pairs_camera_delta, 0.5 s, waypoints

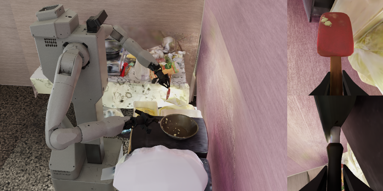R 65 156 1804, 84 -8 54, -29 77 56, 22. L 198 -72 2183, 50 81 -31, -36 52 77, 17. Camera 1473, 0 -83 -56

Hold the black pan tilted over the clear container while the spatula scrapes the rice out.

R: position x=+22 y=+23 z=+0 rotation rx=+2.9 ry=+6.1 rz=+1.1 grip=-22 | L: position x=+13 y=+39 z=-27 rotation rx=-9.0 ry=-20.2 rz=+2.1 grip=-17
